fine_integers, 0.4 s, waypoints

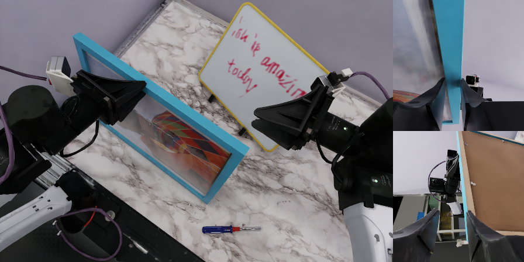R 342 7 353, -2 100 -7, -4 -7 -100, 40. L 271 247 321, 97 -4 -23, 23 -1 97, 20. Camera 129 15 771, 28 17 -95, 55 -83 1
34198,703,35298,-16370,121,471,3996,27088,24719,32067,13989,13380,10613,2046

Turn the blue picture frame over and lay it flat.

32971,5191,36575,-15875,-1347,1826,3818,26732,24827,35137,12891,12416,11359,0
